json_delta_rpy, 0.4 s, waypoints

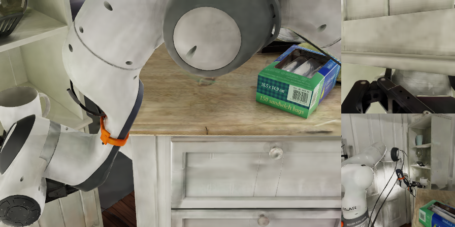R 771 196 -59, 83 -51 -21, 52 85 0, 79. Camera 20 538 485, 54 -63 -55, -76 -65 0

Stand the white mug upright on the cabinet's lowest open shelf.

{"arm": {"position": {"x": -0.4, "y": -1.7, "z": -4.2}, "rotation": {"roll": -0.4, "pitch": 1.1, "yaw": 0.1}, "grip": 0.45}}
